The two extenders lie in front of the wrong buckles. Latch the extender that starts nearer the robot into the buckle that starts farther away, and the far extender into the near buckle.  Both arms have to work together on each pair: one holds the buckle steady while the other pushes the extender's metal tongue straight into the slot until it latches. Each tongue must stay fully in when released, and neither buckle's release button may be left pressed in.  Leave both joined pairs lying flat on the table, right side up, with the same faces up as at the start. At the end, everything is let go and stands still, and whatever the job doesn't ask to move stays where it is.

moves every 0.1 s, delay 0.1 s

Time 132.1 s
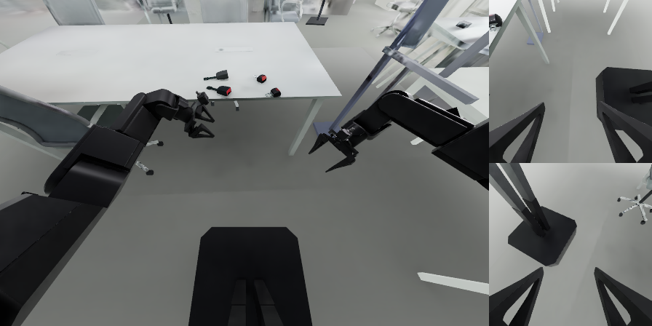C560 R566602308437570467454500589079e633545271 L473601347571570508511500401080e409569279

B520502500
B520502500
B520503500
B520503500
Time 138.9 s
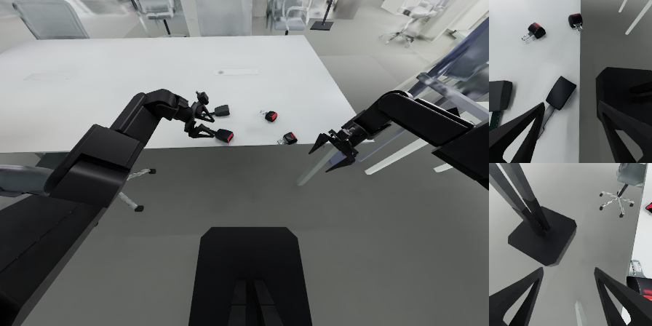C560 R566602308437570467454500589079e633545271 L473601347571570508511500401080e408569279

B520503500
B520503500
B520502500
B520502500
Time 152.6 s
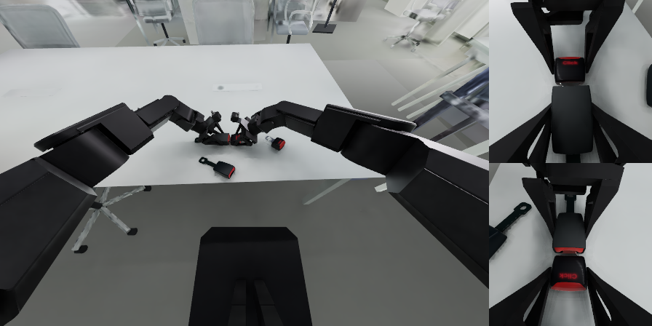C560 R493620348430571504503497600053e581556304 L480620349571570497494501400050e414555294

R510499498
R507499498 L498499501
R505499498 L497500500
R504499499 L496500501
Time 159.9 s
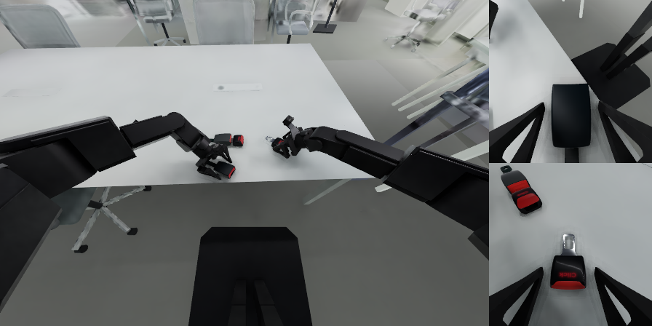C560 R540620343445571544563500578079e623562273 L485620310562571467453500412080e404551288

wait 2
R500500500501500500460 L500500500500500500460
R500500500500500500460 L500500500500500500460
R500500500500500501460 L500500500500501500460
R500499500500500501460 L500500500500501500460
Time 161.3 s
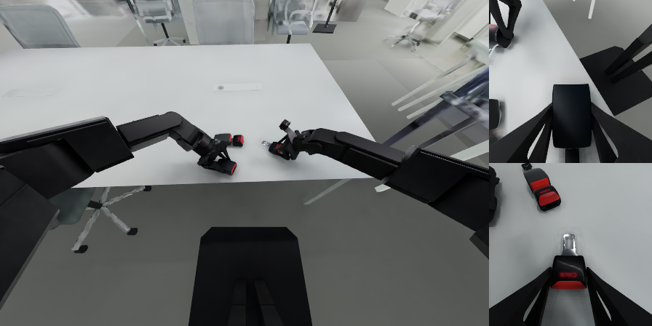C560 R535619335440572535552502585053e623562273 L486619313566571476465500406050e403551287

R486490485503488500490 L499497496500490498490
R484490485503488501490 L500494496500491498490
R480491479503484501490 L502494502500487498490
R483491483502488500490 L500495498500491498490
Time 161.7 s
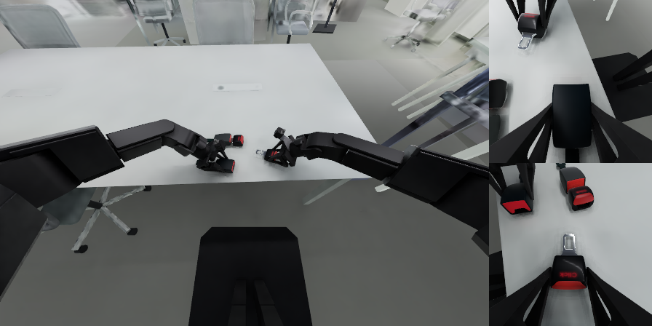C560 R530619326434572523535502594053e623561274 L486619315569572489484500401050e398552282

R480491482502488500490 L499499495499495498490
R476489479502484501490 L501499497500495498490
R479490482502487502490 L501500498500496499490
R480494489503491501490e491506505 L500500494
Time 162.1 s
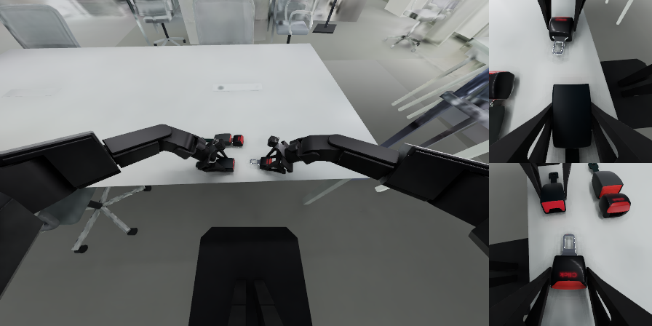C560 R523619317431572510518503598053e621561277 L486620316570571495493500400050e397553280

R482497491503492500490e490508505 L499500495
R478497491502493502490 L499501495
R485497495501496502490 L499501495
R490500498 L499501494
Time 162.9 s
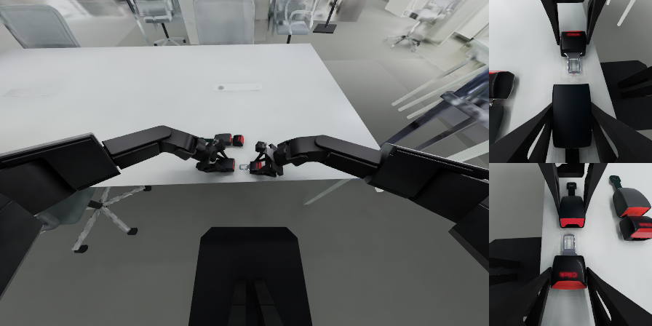C560 R513619313429571505507500600053e615564280 L486620315571570496494500400050e396554279

R494502500 L499501498
R494501500
R493501500
R494501500
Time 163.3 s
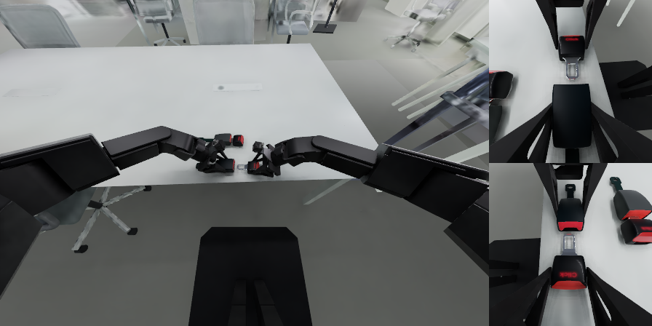C560 R511619313429571505507500600053e613565281 L486620315571570496494500400050e396554279

R496500500
hold
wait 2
R499500502502499499490
R498499503504498497490
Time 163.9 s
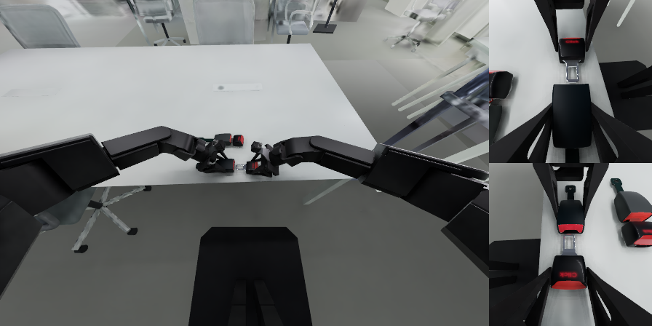C560 R510619313429571505507500600053e612566281 L486620315571570496494500400050e396554279

R493498503502499498490
R489499502
R485500501
R483501502
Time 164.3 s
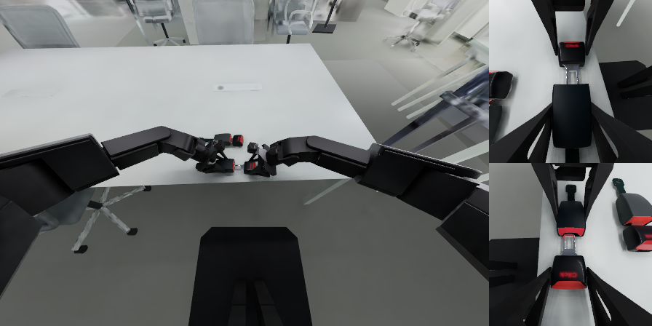C560 R507620313431572505506498600053e610567282 L486620315571570496494500400050e396554278

R482501502
R481501500
R481501500
R481501500
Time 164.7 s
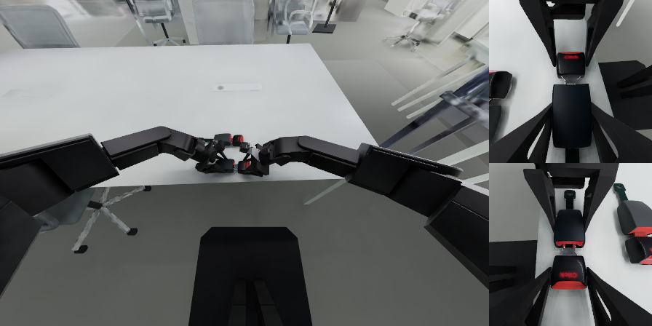C560 R501620314431572506506498600053e606569284 L486620315571570495494499400050e396554278

R487501500
R493501500
R494501499 L503500500
R494501499 L503500500
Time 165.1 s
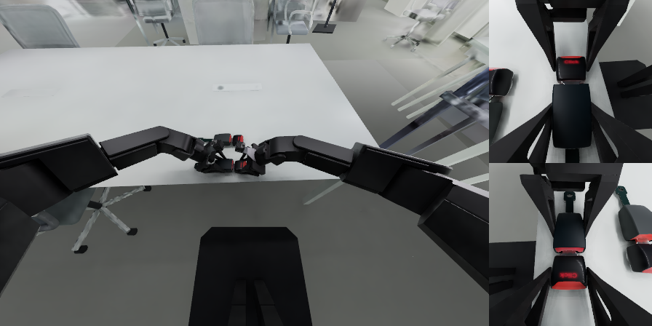C560 R499620314431572506506498600053e603569286 L485620315571571496495500400050e395553278

R494501499 L503500499
R499501499 L503500499
R502501499 L503500499
R505500499 L503500500
R508500500 L503500500
R509500499 L503500499
R510500500
R511500500
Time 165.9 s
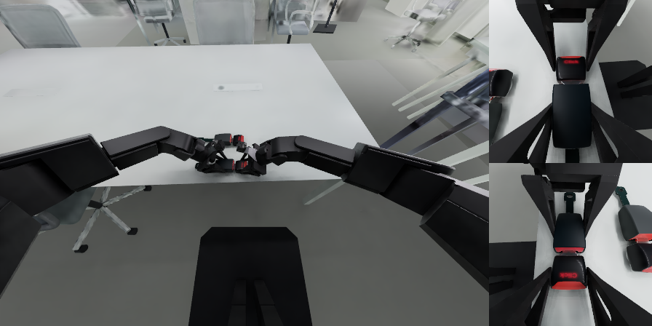C560 R500620314431572506506498600053e604569285 L486620315571570496495500400050e396554278

R509500500
R507500500
R505499501 L497500500
R505499501 L497500500
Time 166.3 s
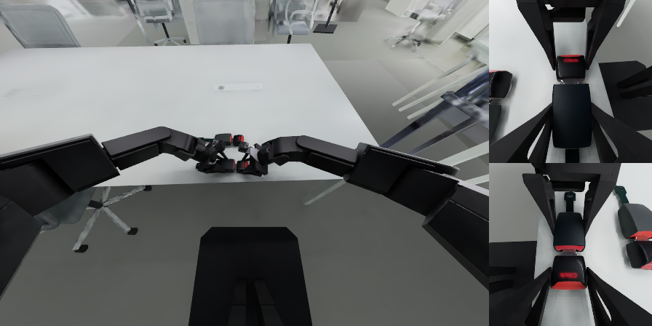C560 R501620314430572505506498600053e605569285 L486620315571570496494499400050e396554278

R505499501 L497500501
R505500500 L497500501
R505500500 L498500501
R504500500 L498500501
R503500501 L497500502
R502501501 L497499502
R502501501 L497499502
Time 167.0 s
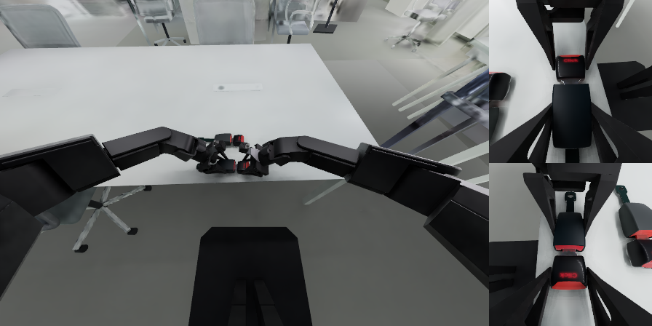C560 R501620313430572505505498600053e606568285 L487620314571570495494499400050e396554278

R502501502 L497499502
R502501502 L498499502
R502501501 L497499502
L497500502
L497500502
R501500501501500500528 L497500502500499500532
R501500501501500500528 L497501502500499500532
R500500500500500500526 L498501502500500500529
R493498498499499501507 L505499501500501499509
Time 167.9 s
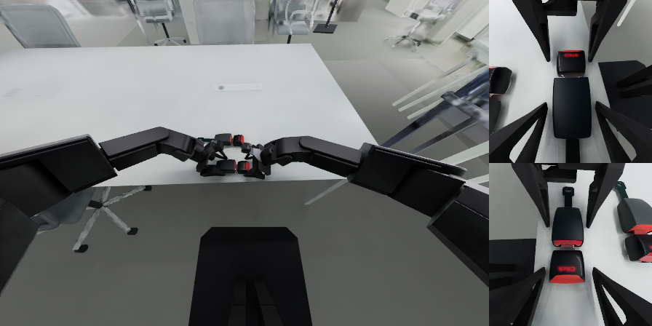C560 R504620314432573506506497600076e607568284 L484620315571571496495499400075e395553278

R491497498 L508499499
R492497498 L508498499
R495498500 L506499499
R498494501 L503495499
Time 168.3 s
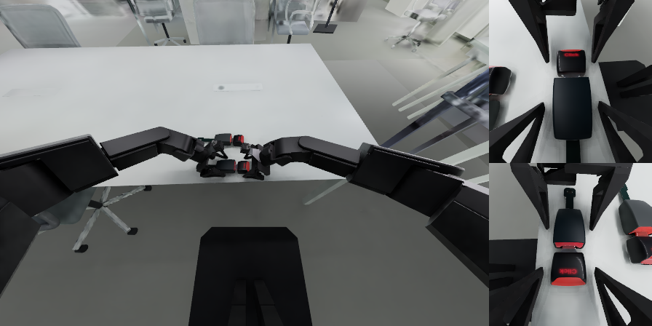C560 R503620313431573506505497600079e606568284 L485620314571570495495499400080e396553278

R499490501 L501490500
R500479501 L499480500
R502471500 L499469500
R508463500502499502500 L490463502
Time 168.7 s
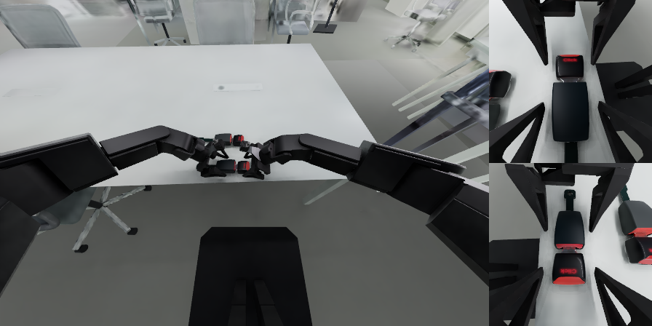C560 R502617313432573504505499600079e607566285 L486617314571570494494497400080e395552278

R518461503503501502500 L483462502
R525464504503501501500 L477464503
R525467502 L475466503
R519474502 L480474503
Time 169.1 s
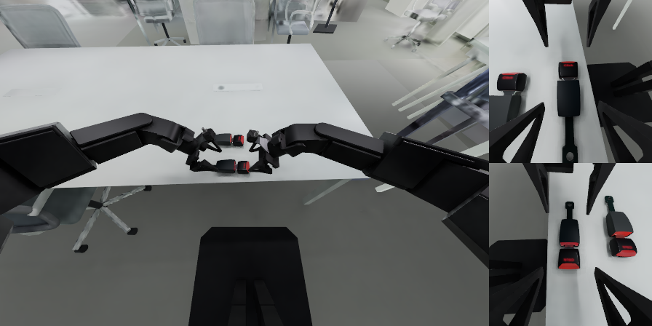C560 R509605313432573504505499600079e613561284 L479606314571570494494497400080e390545275

R514480502 L486481503
R506488500 L495488501
R503493500 L498491501
R501494501 L499492501
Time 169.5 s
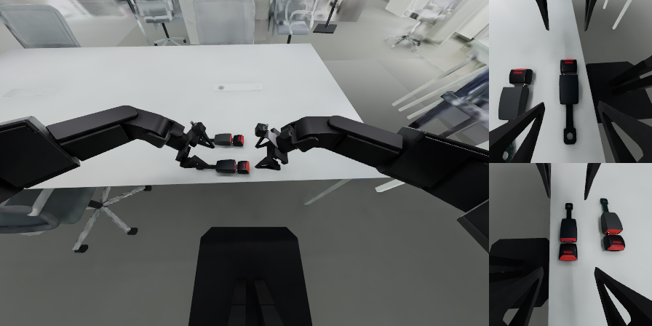C560 R513600313432573505505498600079e617557283 L475601314571571494494498400080e387541273

R501494501 L499492501
R501494501 L499492502
R501494501 L499493502
R502496501 L499495502
R502498501 L500497500
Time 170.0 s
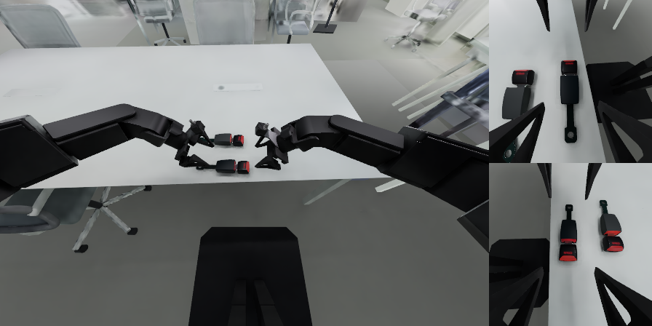C560 R513599313431572505505497600079e618557283 L475600314571570495494499400080e386540273

hold
hold
hold
hold
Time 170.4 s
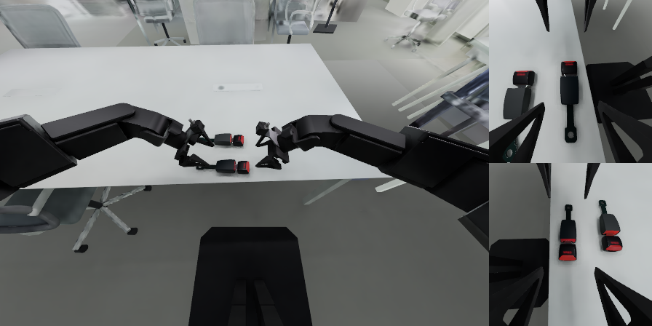C560 R513599313431572506505497600079e618557282 L475599314571570495494499400080e386540273

hold
hold
hold
hold
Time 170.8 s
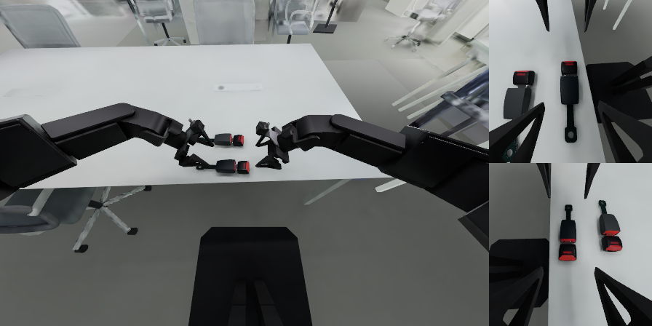C560 R513599314431572506505497600079e618557282 L475599314571570495494499400080e386540273

hold
hold
hold
hold
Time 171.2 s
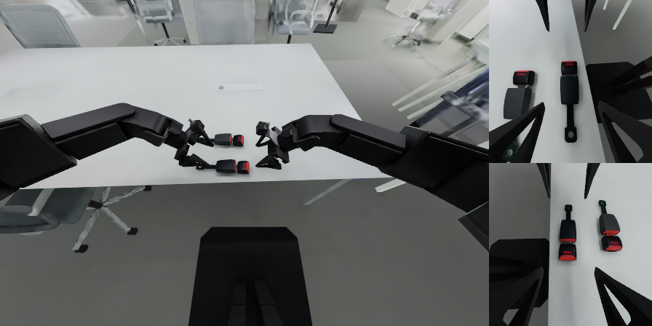C560 R513599314431572506505497600079e618557282 L475599314571570495494499400080e386540273

hold
hold
hold
hold
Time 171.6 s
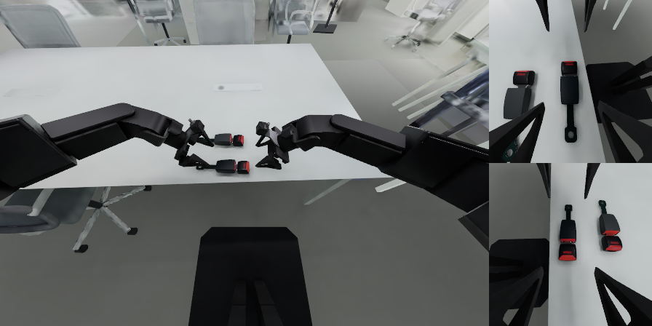C560 R513599314431572506505497600079e618557282 L475599314571570495494499400080e386540273

done
